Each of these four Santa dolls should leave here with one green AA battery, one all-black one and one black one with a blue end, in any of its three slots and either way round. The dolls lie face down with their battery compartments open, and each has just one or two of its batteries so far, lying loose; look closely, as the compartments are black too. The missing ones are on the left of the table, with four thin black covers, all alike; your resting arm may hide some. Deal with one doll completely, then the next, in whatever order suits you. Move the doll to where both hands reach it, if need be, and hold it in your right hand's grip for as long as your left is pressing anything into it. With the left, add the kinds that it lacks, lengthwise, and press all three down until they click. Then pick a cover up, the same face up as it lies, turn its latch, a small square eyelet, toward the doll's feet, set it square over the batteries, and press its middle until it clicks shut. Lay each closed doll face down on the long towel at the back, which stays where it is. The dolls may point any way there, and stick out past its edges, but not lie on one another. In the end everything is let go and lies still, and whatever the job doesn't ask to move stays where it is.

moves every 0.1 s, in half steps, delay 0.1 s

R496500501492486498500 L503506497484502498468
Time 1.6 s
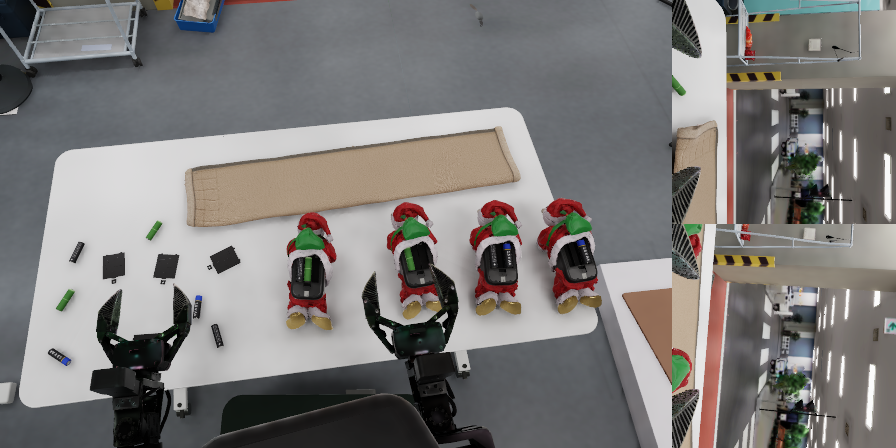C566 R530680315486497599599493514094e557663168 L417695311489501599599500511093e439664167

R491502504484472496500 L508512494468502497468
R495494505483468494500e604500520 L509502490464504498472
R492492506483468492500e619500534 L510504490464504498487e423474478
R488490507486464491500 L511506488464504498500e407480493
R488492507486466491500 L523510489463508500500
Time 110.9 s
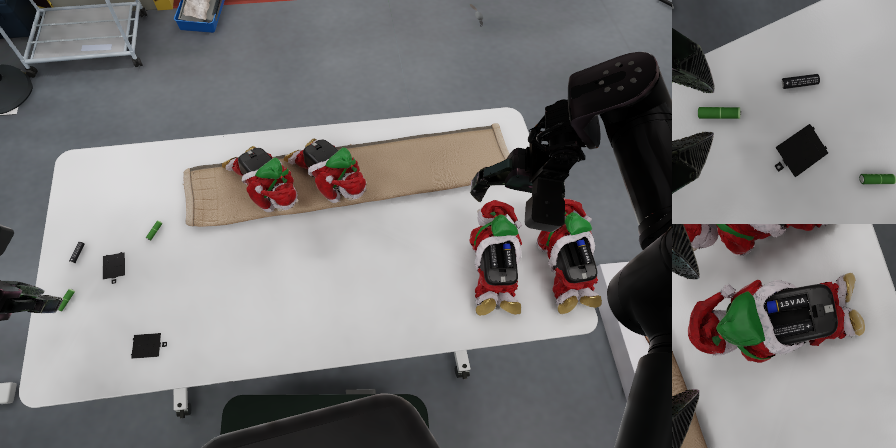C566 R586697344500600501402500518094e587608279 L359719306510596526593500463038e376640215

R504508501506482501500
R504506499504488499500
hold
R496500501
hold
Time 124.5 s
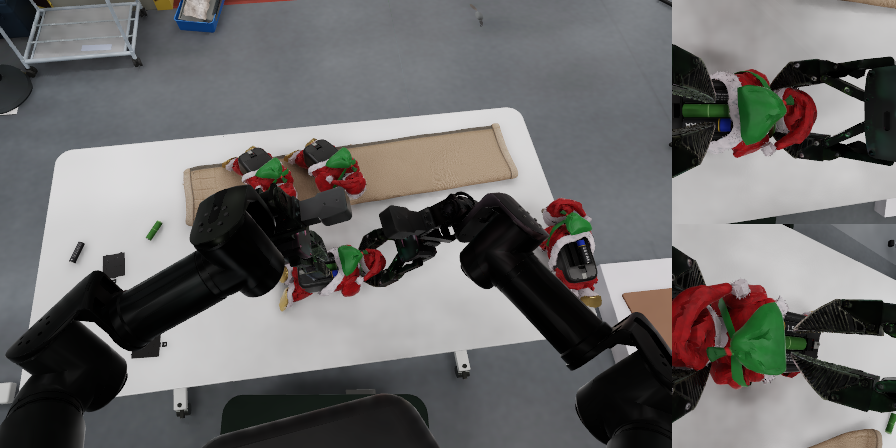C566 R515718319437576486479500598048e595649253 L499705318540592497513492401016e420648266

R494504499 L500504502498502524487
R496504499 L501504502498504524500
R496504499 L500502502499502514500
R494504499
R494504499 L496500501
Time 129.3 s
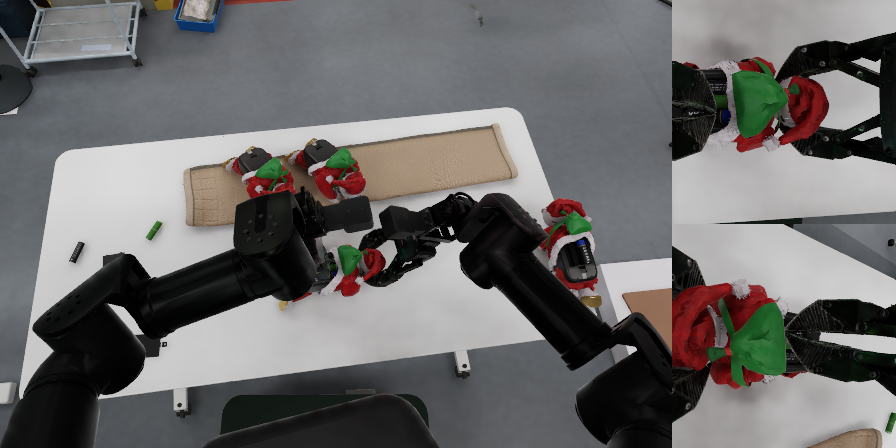C566 R515718320437576486479500598048e595649253 L499708316525597495513492401000e425646269

R497504497 L503504497
R497504497 L503504497
R497502497 L503504497
R497502497 L503504497
R497504497 L503504497
R497504497 L503504497
R497502497 L503504497
R497502497 L503504497
R497504497 L503504497
R497504497 L503504497
R497502497 L503504497
R497502497 L482492498501484494540
R497504497 L459480499503470488540
R497504497 L440482503505468489540
R497504497 L434488503505472489540
R497504497 L438492500502476490532
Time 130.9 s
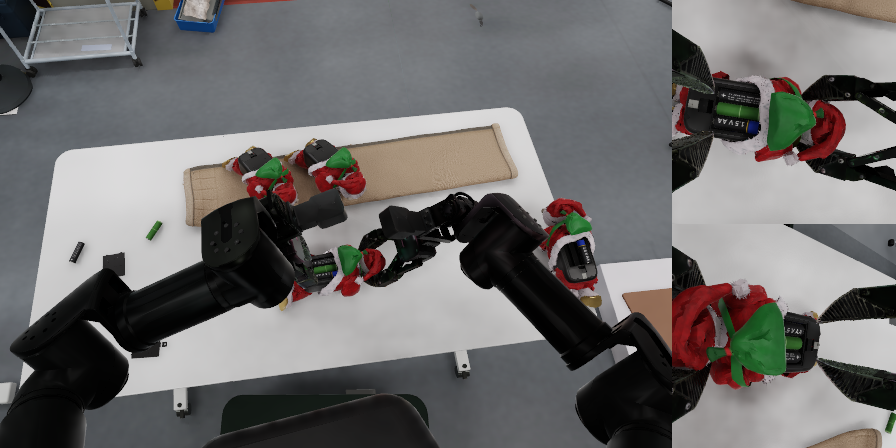C566 R515718320437576486479500598048e595649253 L488705316532595504532494405048e419651263

R497504497 L438496502504474491520
R497504497 L437504496502474490508
R497504497 L433508495502476490500
R497504497 L432506501504474493500
R497504497 L430506502504472493500
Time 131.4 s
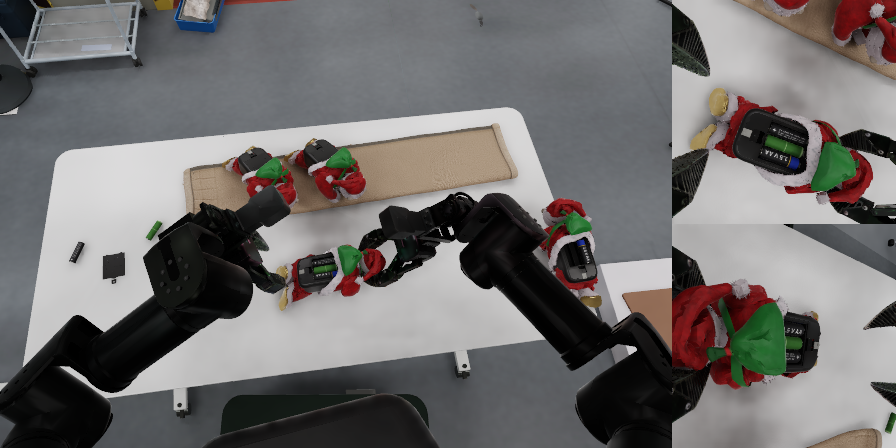C566 R515718320437576486479500598048e595649253 L471704318535592517552496414068e412659249

R497504497 L434506499502474492500
R497504497 L430506502503474495500
R497504497 L427508504505472497500
R497504497 L430510502505472497500
R497504497 L434510501503474497500
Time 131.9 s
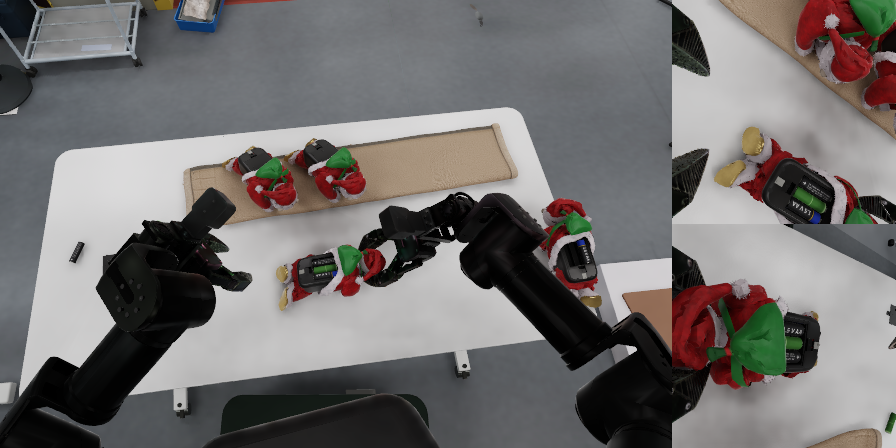C566 R515718320437576486479500598048e595649253 L455706319534590527568496427068e409664238

R497504497 L432510503503472497500
R497504497 L431510505502472499500
R497504497 L434512501500472498500
R497504497 L432512503498472500500
R497504497 L434514501498474500500
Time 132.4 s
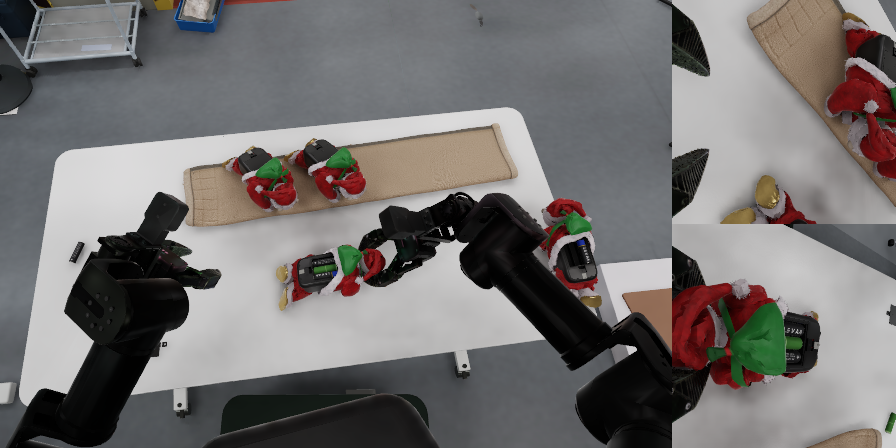C566 R515718320437576486479500598048e595649253 L435708321526589537585497447068e411668230

R497504497 L434516503498474500500
R497504497 L427516504498472501500
R497504497 L432514503498472501500
R497504497 L436516502496472501500
R497504497 L434516503494472501500
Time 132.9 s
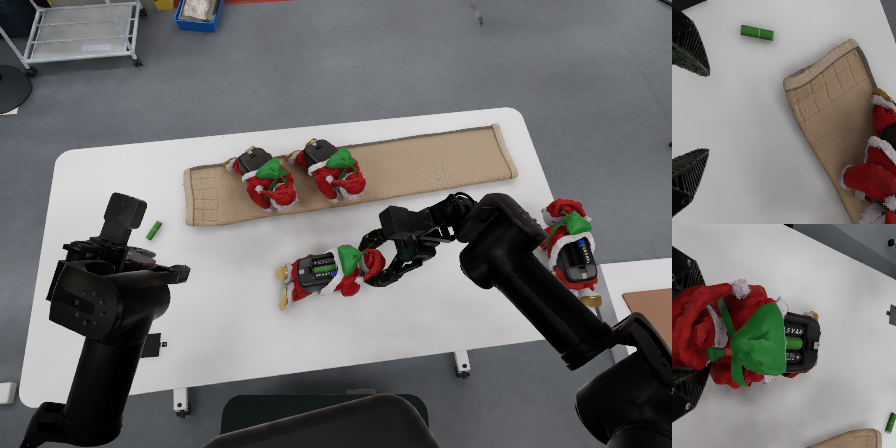C566 R515718320437576486479500598048e595649253 L417712322515590540595499468068e414670229

R497504497 L435514506494474499500
R497504497 L433514505496474501500
R497504497 L431516505494472501500
R497504497 L435516506494474501500
R497504497 L435516506492474500500
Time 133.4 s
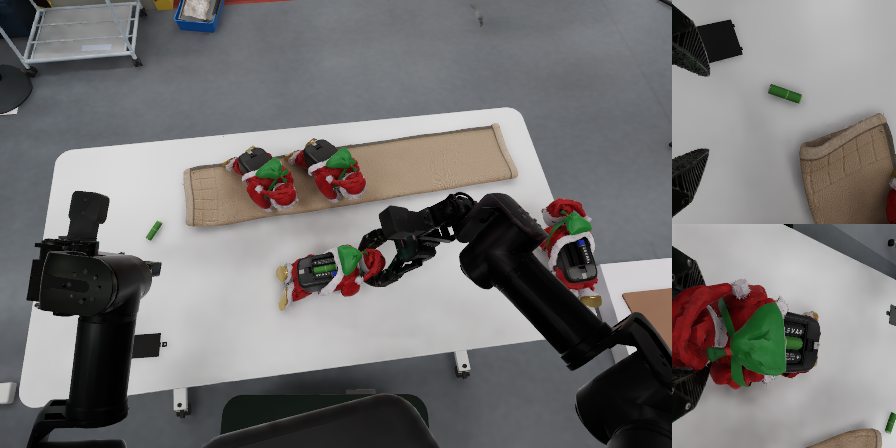C566 R515718320437576486479500598048e595649253 L400715323505593537600499491068e418669234

R497504497 L437516504492474500500
R497504497 L449514507494478499500
R497504497 L462510506496484499500
R497504497 L472510504496486499500
R497504497 L477512503496486499500e526494529
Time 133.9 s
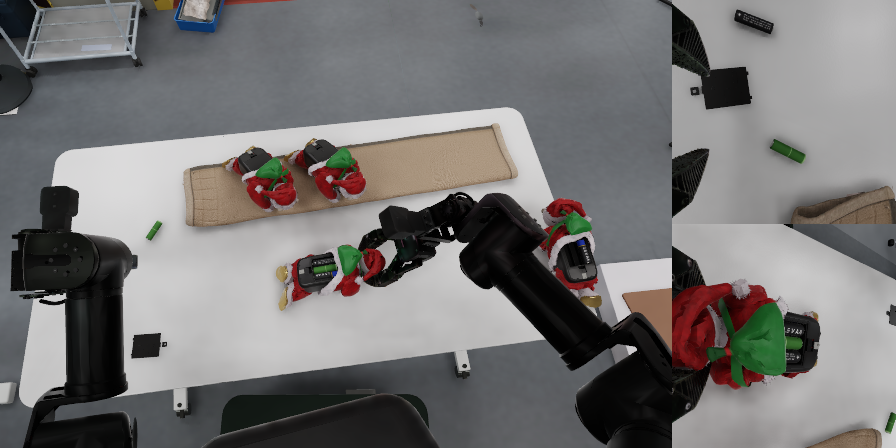C566 R515718320437576486479500598048e595649253 L387719324498595532600500508068e420667242

R497504497 L481512502496488499500e529496527
R497504497 L489512502497490497500
R497504497 L487508501497490497500
R497504497 L489506502499492498500
R497504497 L487506501498492500500e520494519
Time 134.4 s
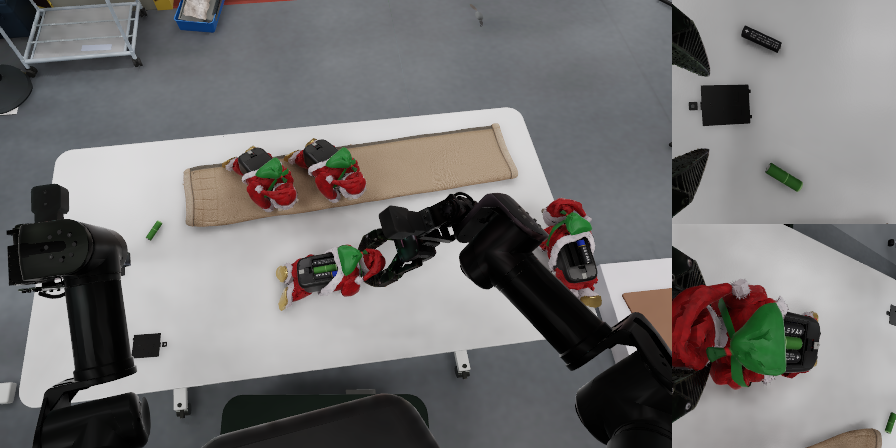C566 R515718320437576486479500598048e595649253 L383721324495596529599500516068e423666247

R497504497 L489508502498492500500e524494522
R497504497 L499508504499494498500
R497504497
R499504498
R499504498
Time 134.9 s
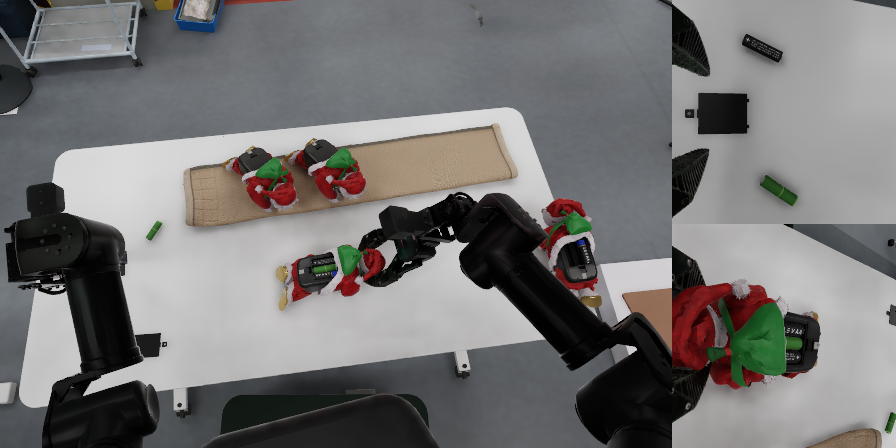C566 R515718320437576486479500598048e595649253 L381722324494596527598500520068e426665250

R497504497
R497504497
R499504498
R499504498
R497504497
R497504497
R499504498
R499504498
R499504498
R499504498
R499504498 L499516504500500498491
R499504498 L498532508500500498491
R499504498 L503534507500500498493
R499504498 L503528505
R499502498 L501522502
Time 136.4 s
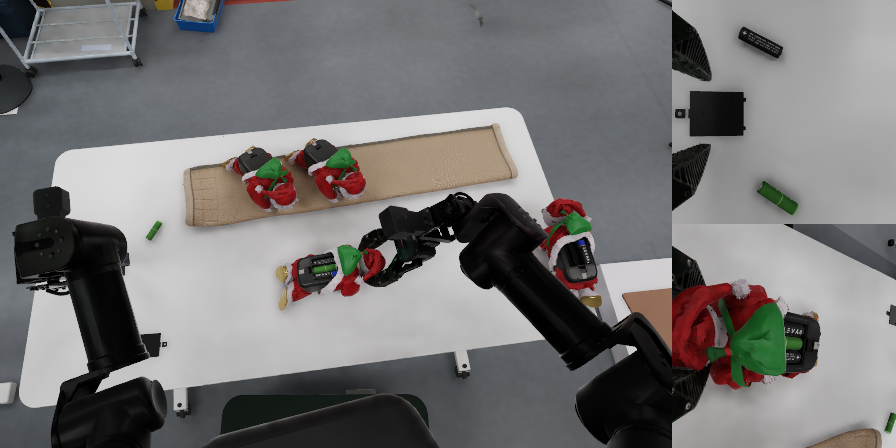C566 R515718320437576486479500598048e595649253 L381728325494596527598500520060e429665251

R499502498 L502520500
R499502498 L502516500
R499502498 L502512500
R499504498 L502508500
R499504498 L502508500
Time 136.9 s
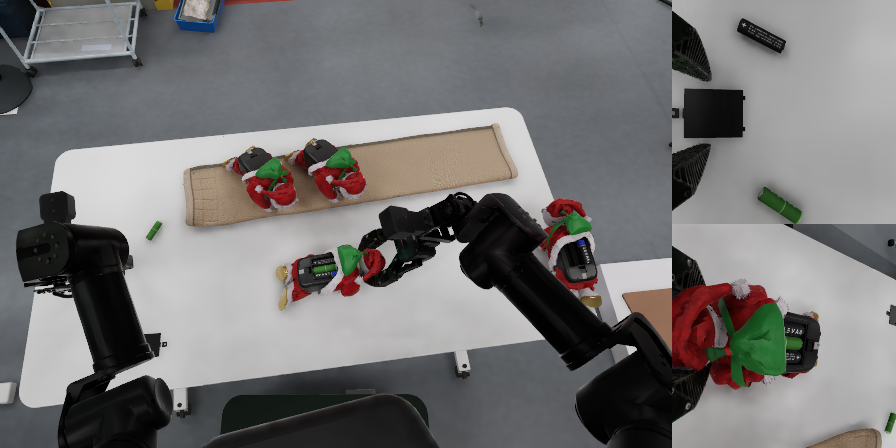C566 R515718320437576486479500598048e595649253 L381732325495596527598500520060e430665251

R499502498 L501506502500500500475
R499502498 L502502500500500500475
R499502498 L504502501500500500481
R499502498 L503506497498502500490
R499502498 L503506497498502500490
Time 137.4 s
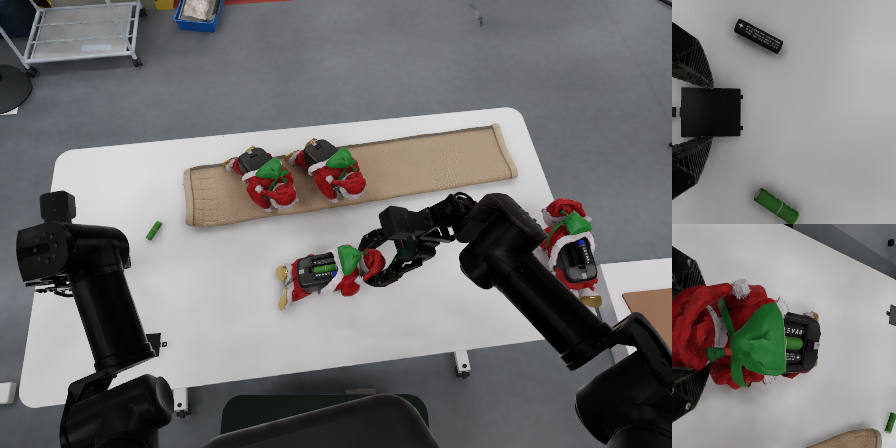C566 R515718320437576486479500598048e595649253 L381732326494596528598500521046e430665251

R499502498 L503506497499500498490
R499502498 L503506497
R499502498 L503506497
R499502498 L509484496506516499490
R499502498 L515464497515530499490
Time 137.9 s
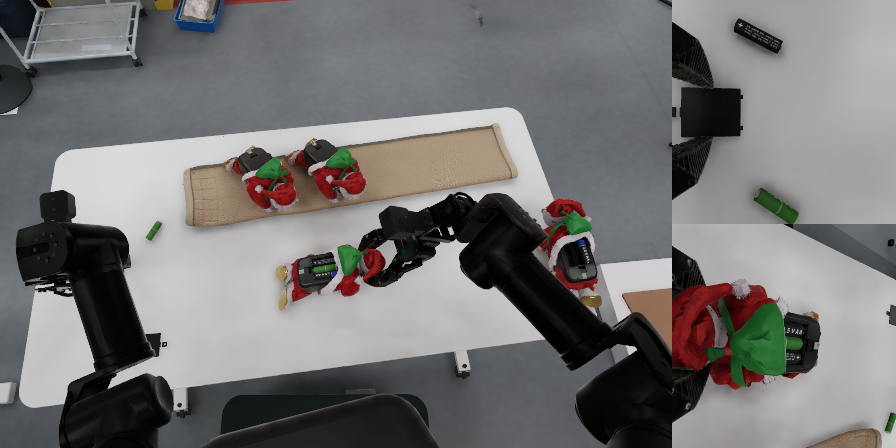C566 R515718320437576486479500598048e595649253 L382731326496596529598499519046e430665250

R499502498 L522446493516536504490
R499502498 L539440493516536502490e468526427
R499502498 L559444493516536502490e467522429
L566450489514536501490
L574460490513536499490
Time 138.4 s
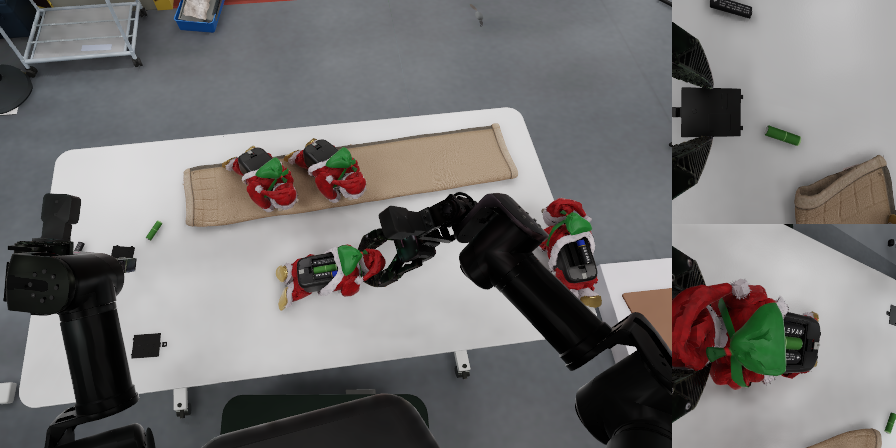C566 R515718320437576486479500598048e595649253 L393718325508591541599497488046e424671235

L568468491511534498490
L551476491509524498490e470502462
L551478491507524497490e461496466
L558478491506530501490
L557482495504526499490
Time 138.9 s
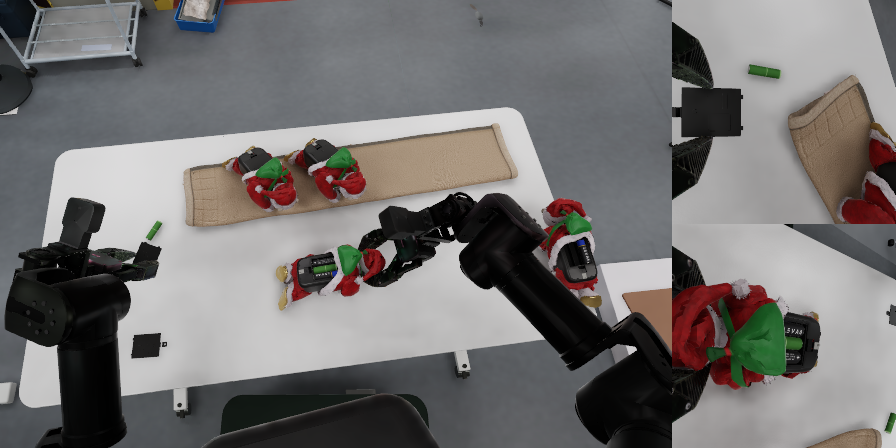C566 R515718319437576486479500598048e595649253 L410711323523586545592497460046e419673225

L557484493503526497490
L565480493503530497490e464490488
L555484492502526499490e458488488
L551486493501526502490
L565486493502530500490
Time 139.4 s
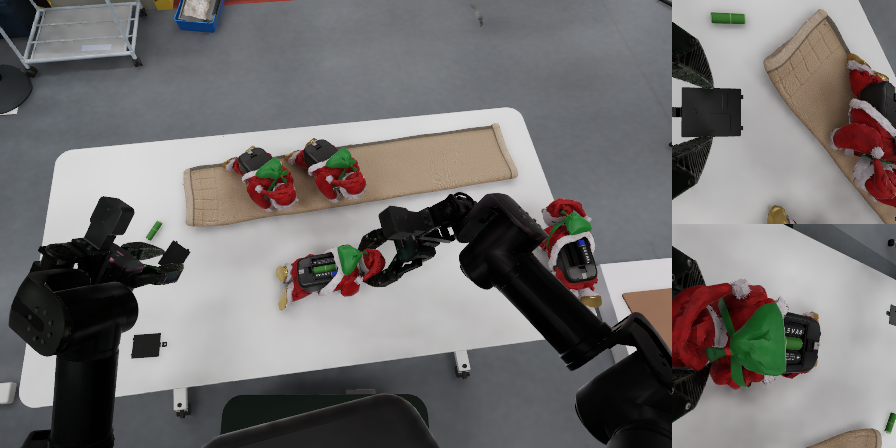C566 R515718319437576487479500598048e595649253 L424707322534585541582495442046e414671222

L559486493500526500490
L557486495500526500490e464482514
L567486495500532502490e458476521
L553488494499526504490
L559488493497526503490
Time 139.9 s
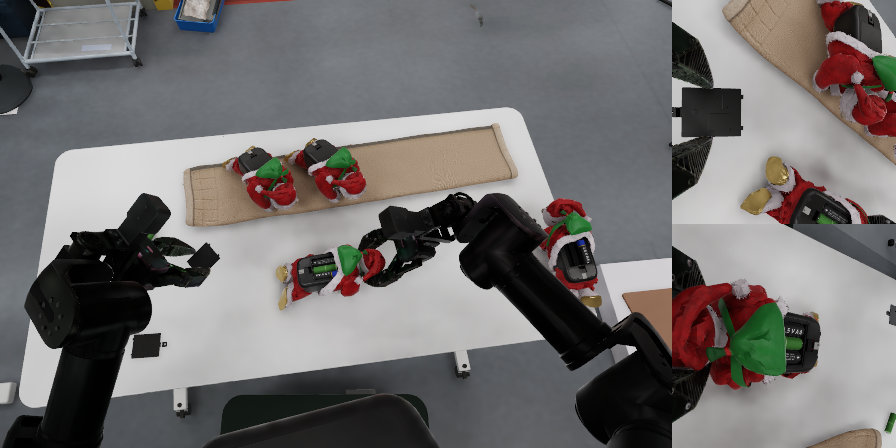C566 R515718319437576487479500598048e595649253 L441705320543585530564494423046e408668226

L567488493497530503490
L558490497499528504490e473476535
L559494495497528505490e470470540
L559492493496530507490
L557494493497526505490
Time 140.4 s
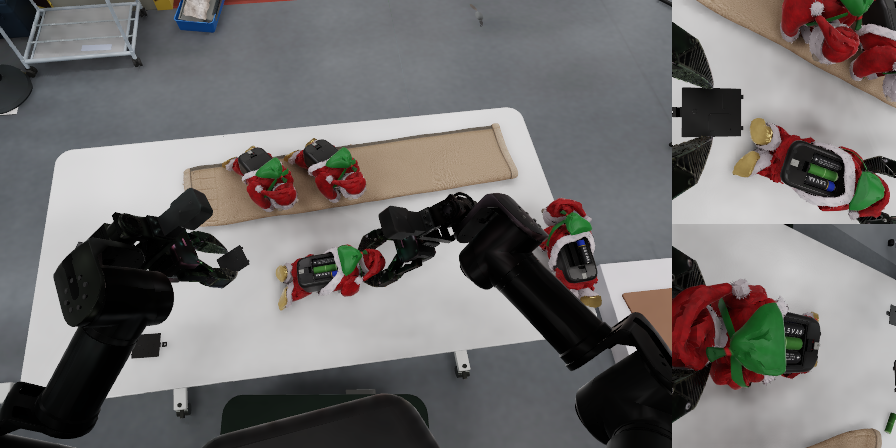C566 R515718319437576487479500598048e595649253 L457703318547587515543493410046e405663235

L552496496499524506490
L552498496499524506490e491472547
L550498495499522506490e489468547
L529498499498516508490
L527500498499514506490
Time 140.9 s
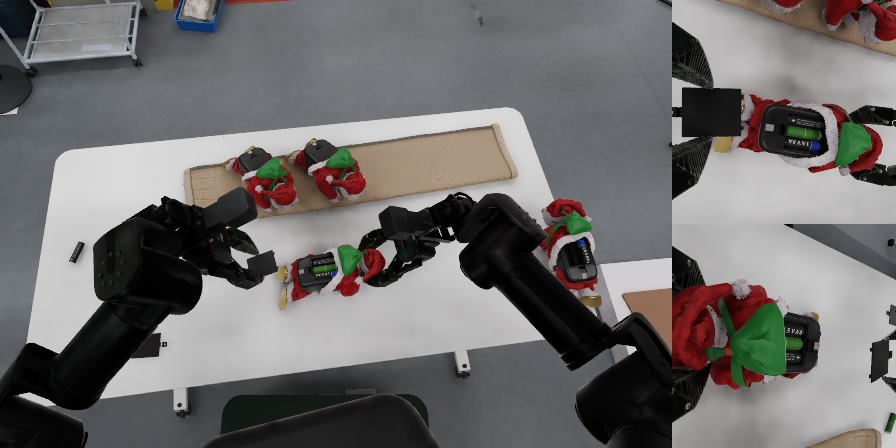C566 R515719319437576487479500598048e595649253 L468702317545589506528492404046e404659244

L523500497499514504490
L521500497499514504490e494478525
L517500498499510504490e490476524
L510500502501508504490
L513500499499510504490
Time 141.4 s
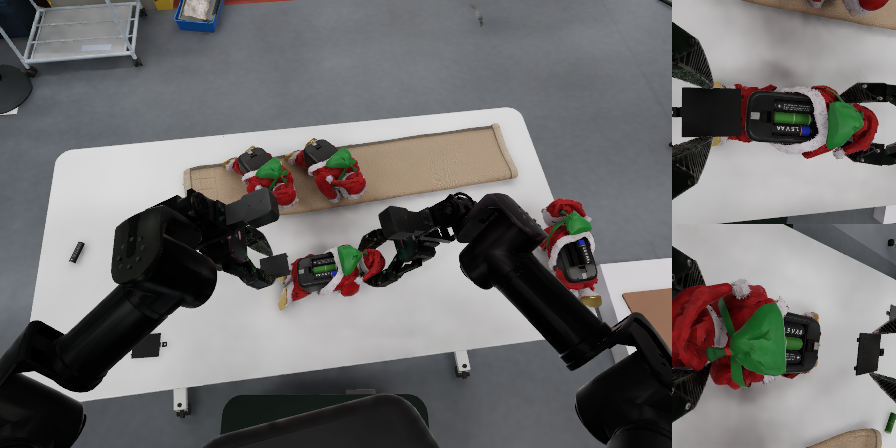C566 R515719319437576487479500598048e595649253 L473703316542591500518492402046e405655250

L515500497499510504490
L513500499500508502490
L506500499e493486511
Le490486508
L495498503
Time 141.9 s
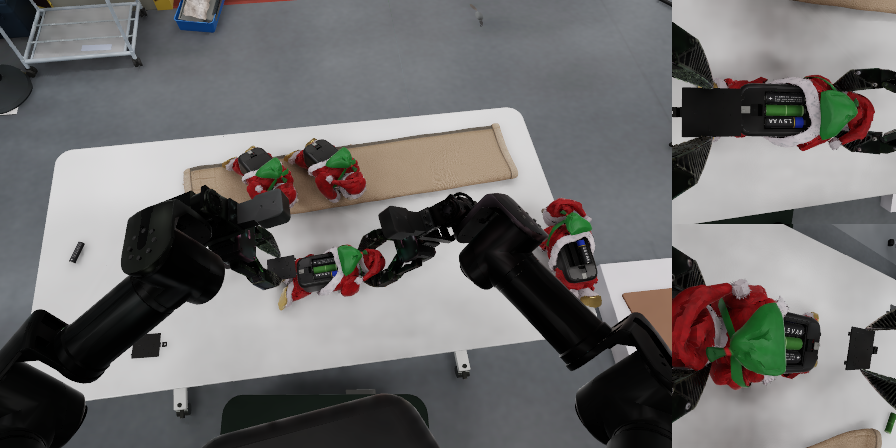C566 R515719319437576487479500598048e595649253 L476703316541591497513491401046e405653253

hold
hold
hold
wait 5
L520496503
L542492506
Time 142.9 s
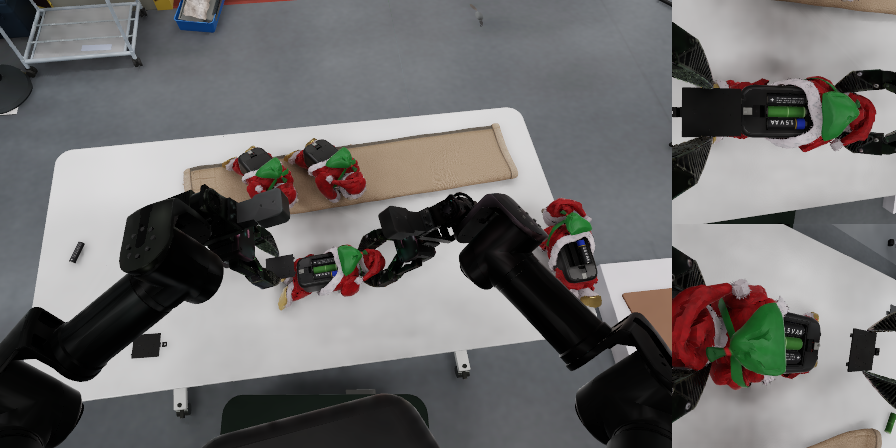C566 R515719319437576487479500598048e595649253 L476703316541591498513492401046e407652254

L564492509
L571496510
L548498507
L536504504e522494519
L537512507e525496518
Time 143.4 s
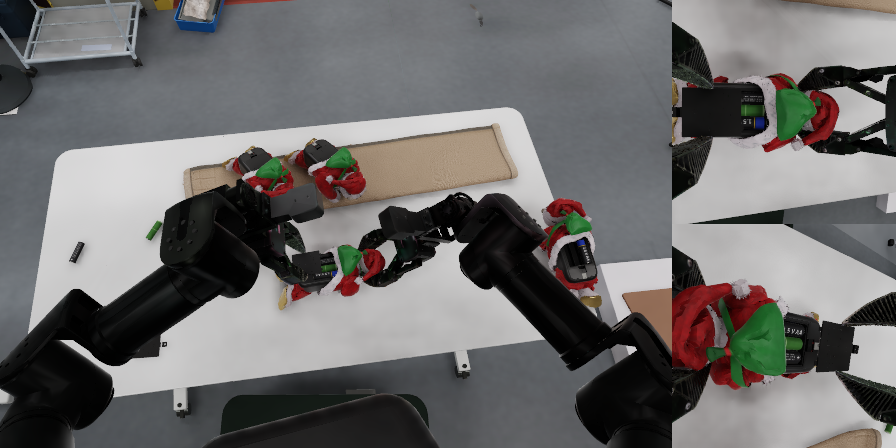C566 R515719319437576487479500598048e595649253 L489702318541591498513492401046e415652260

L540514503
L531516501
L518516500
L514516501
L510514500
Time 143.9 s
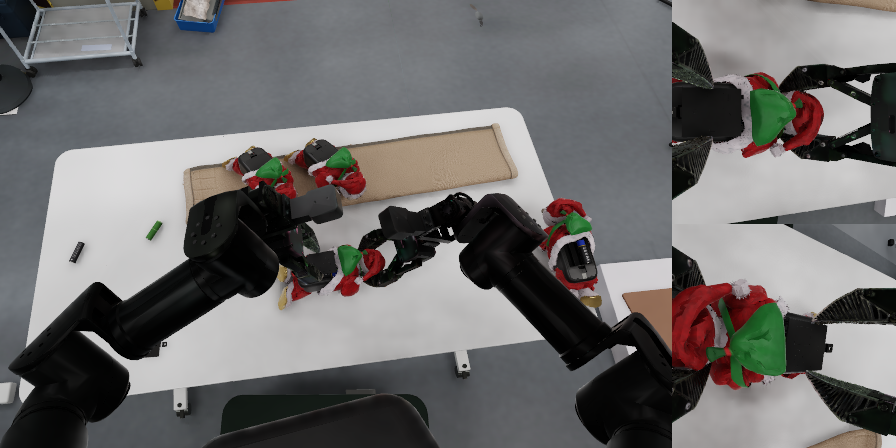C566 R515719319437576487479500598048e595649253 L496705318541591498513492401046e419653262

L507512497
L504510499
L504508499
L504506499
L502504499
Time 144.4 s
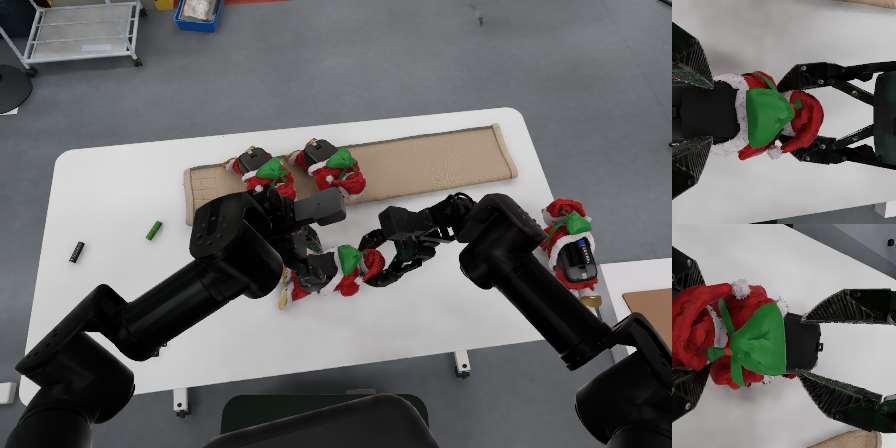C566 R515719319437576487479500598048e595649253 L497707318541591498513492401046e421653261

L502502499500502500514
L502502499500502500508
L500502500500500500506
hold
hold
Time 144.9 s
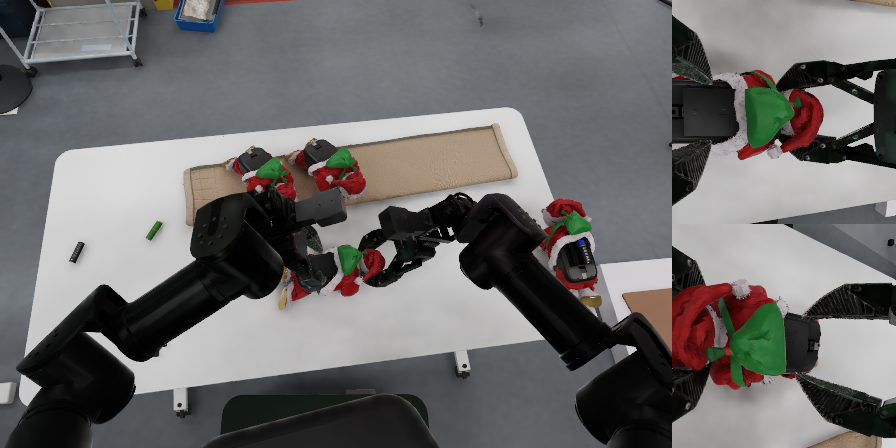C566 R515719319437576487479500598048e595649253 L497707318541591497512492401054e421653262

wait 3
L500494500
L498488500
L500488502498502510460
L501490504497502520460
L505490503498504524460
L505490503498506524473
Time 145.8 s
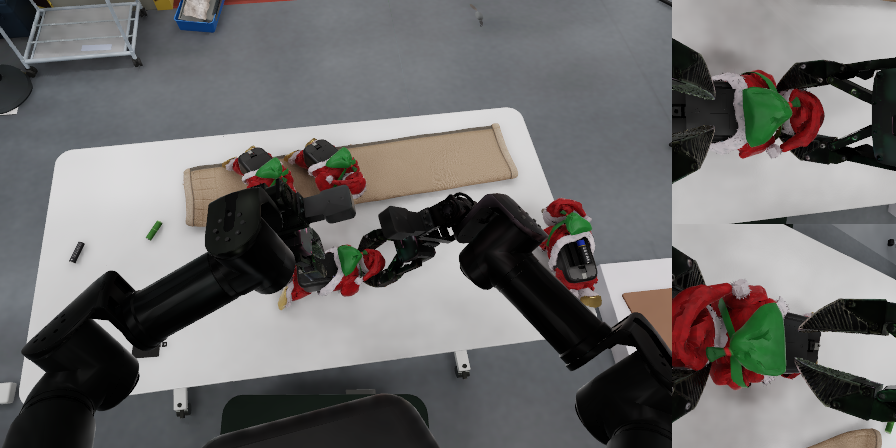C566 R515719319437576487479500598048e595649253 L498705318531595495512491401015e424649266

L501496504501504515485
L499502504
L498512500
L500518498
L503520497
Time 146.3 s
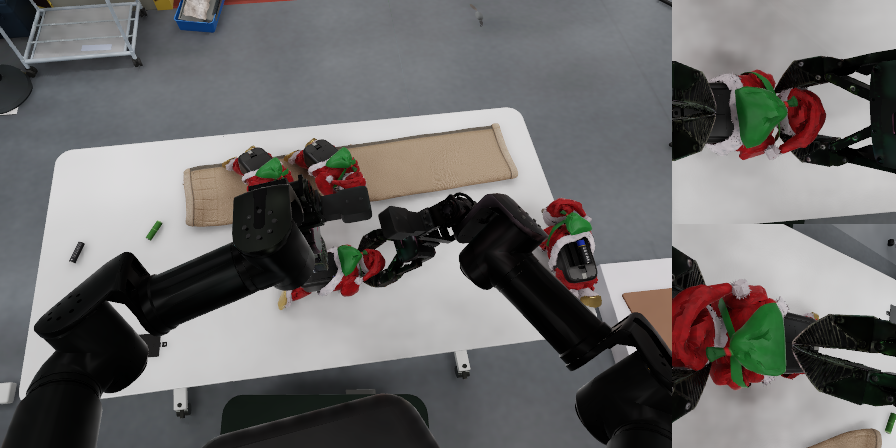C566 R515719319437576487479500598048e595649253 L498706319525597495511492401000e427646270

L502516499
L503522497
L503528495
L501534494e503506497
L503540495
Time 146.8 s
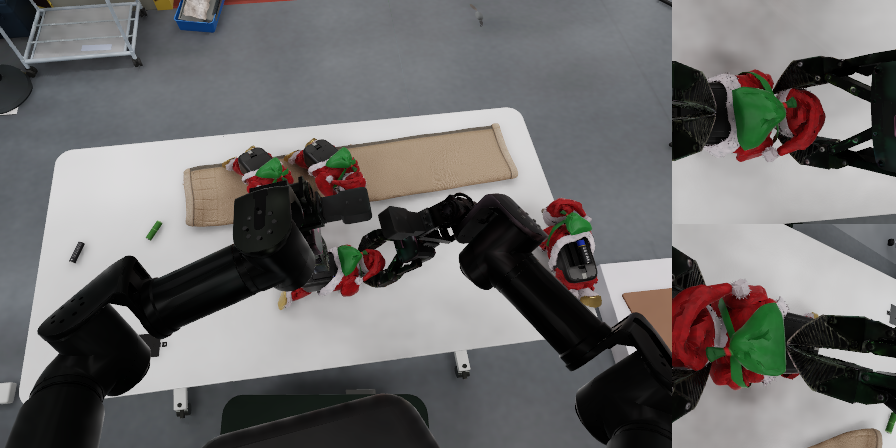C566 R515719319437576487479500598048e594649253 L498707319526596495511492401000e428647270

L503538495
L500500500500500500500
L500500500500500500500
L500504502
hold
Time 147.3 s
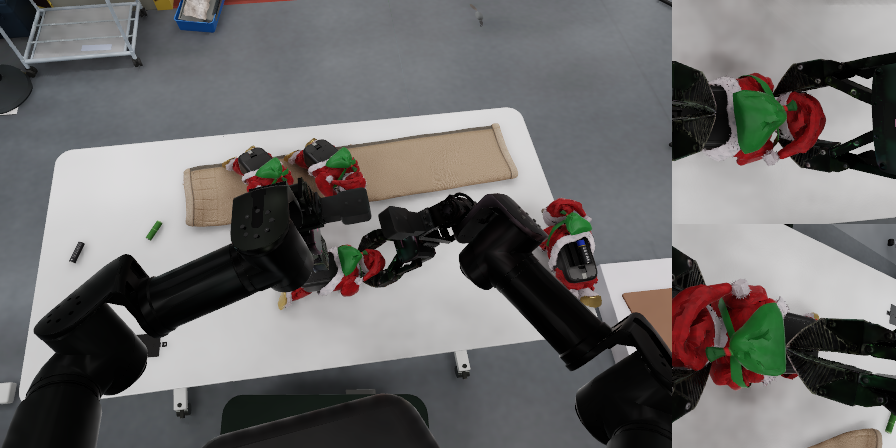C566 R515719319437576487479500598048e595649253 L498708319526597496511493401000e427646270

L498494500
hold
hold
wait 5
L477490501500500500539
L456478502500500500539
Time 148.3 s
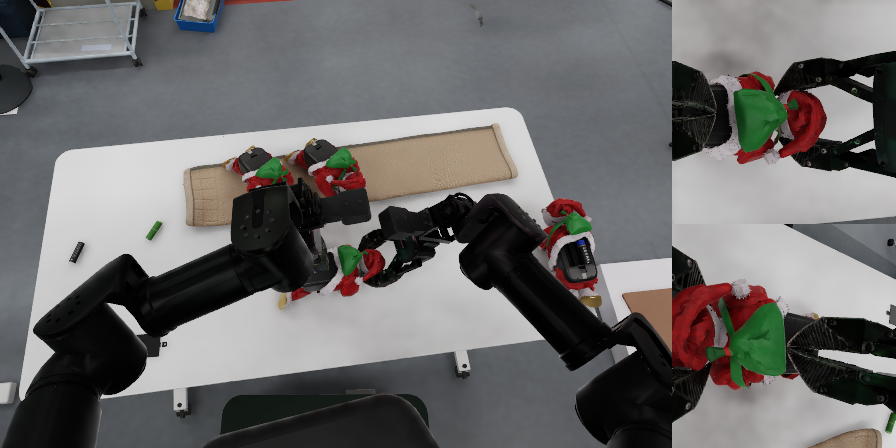C566 R515719319437576486479500598048e594649253 L497707319525597496511493401006e425645270

L437478508500500500532
L432484509500500500514
L435490507
R500488500 L437494506
R500476500 L433498505
